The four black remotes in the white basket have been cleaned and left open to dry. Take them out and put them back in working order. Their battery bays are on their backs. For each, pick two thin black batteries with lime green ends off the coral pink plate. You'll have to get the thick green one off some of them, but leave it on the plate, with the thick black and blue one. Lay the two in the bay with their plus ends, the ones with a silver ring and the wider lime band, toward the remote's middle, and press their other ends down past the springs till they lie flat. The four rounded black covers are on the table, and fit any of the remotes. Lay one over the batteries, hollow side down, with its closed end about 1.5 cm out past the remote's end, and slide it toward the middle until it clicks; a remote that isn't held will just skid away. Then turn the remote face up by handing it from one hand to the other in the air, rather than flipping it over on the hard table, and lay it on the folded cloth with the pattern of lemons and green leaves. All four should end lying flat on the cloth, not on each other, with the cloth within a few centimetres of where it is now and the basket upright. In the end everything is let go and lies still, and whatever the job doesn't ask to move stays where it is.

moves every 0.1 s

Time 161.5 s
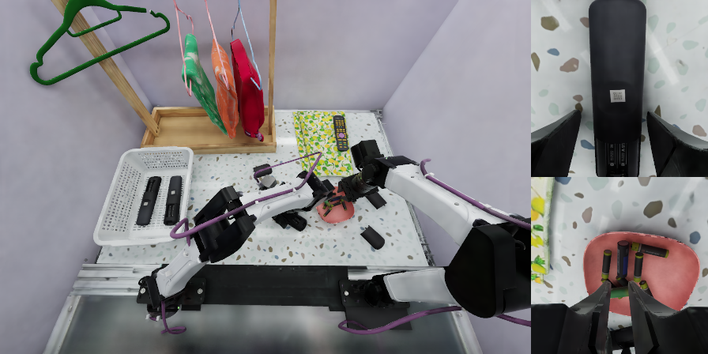C562 R566663321516596522533516407017 L510675307461589524557503582071

L505502502
L504502502
L503502501
L503502501
L503502501
L503501501
L503501501
L503501501
L503501501
L503501501
L503501501
L503501501
L503488501
L503475501499500498500
L504471501495502491500
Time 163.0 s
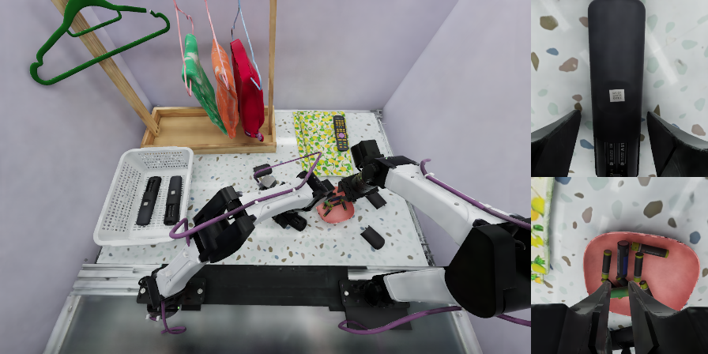C562 R566663321516596522533516407017 L511675308462589525557501582071

L505467501492503483500
L500466499487505478500
L498462499485506474500
L501462500485508472500
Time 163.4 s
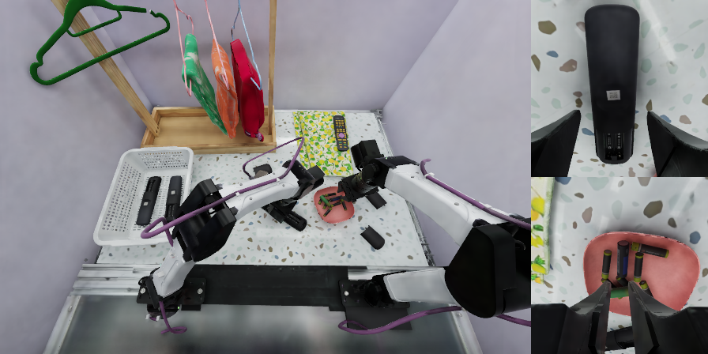C562 R566663321516596522533516407017 L509670310478596516557500582071

L503467499485509471500
L502473497484510471500
L501476497484511471500
L500477499485511470500
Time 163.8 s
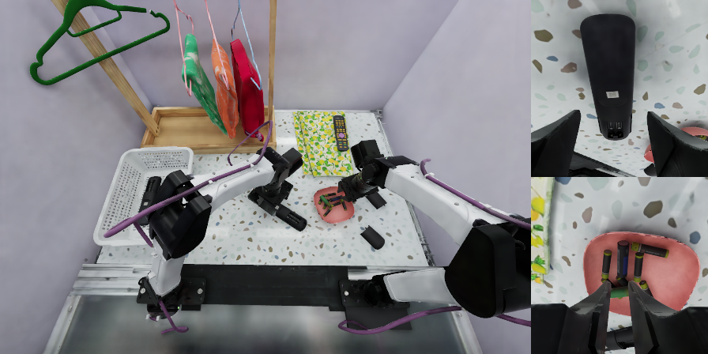C562 R566663321516596522533516407017 L506667312500600502560498580071

L500476499486512469500
L504476497493533475500
L508476494503555480500
L512476493511572483500
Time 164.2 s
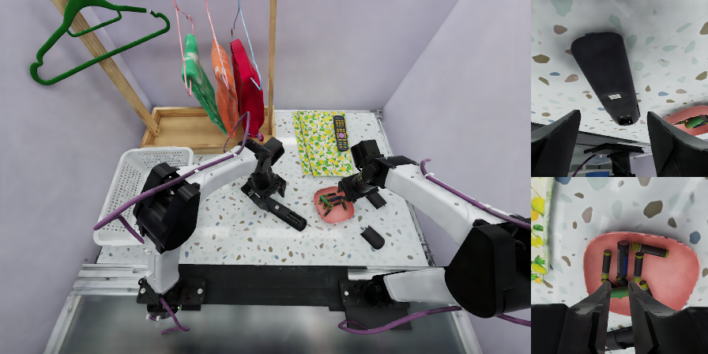C562 R566663321516596522533516407017 L504665314518598493577490563071

L512480493515581486500
L507488491515585489500
L502493487515587492500
L499493487516587493500
